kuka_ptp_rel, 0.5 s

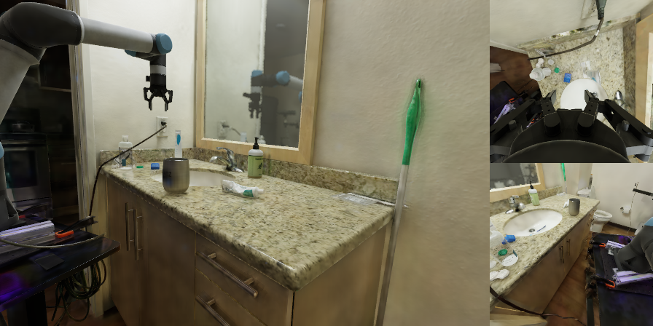R joints -189 -66 58 -82 -90 -64, 672 27 299, 0 0 -100, 81 -58 0, 61. Camera -273 -846 222, 91 39 -15, 40 -92 4

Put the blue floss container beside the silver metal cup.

PTP_REL {A1 0.30, A2 1.38, A3 19.23, A4 -20.79, A5 -0.01, A6 6.96}
GRIP(60.9)
